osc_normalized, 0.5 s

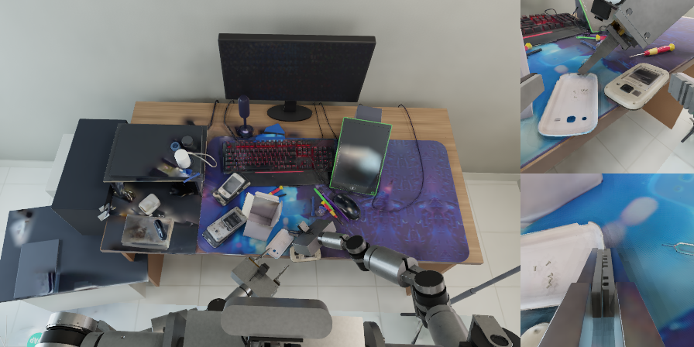R 475 -69 19, 36 64 -68, 74 -64 -22, 1. L 355 -12 77, 74 -62 -25, -64 -77 0, 78. Camera -44 12 1402, 48 3 -87, 4 -100 -1

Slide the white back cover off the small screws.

[-0.031, 0.026, 0.001, 0.000, 0.000, 0.000, 1.00, 0.000, 0.000, 0.000, 0.000, 0.000, 0.000, -1.00]
